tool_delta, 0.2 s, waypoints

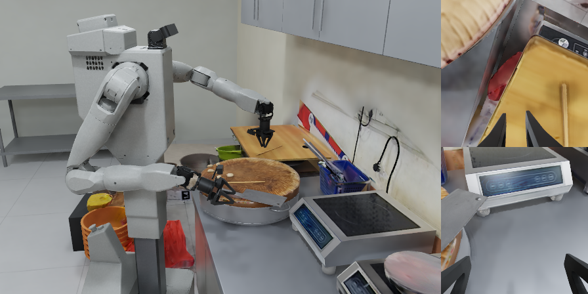R 46 736 1438, 92 37 -10, -10 -2 -99, 89. L 239 748 2078, -1 100 -3, -54 2 84, 18. Camera 935, 0 34 94, 100 0 0

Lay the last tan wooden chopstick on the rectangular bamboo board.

L532478500499499508501
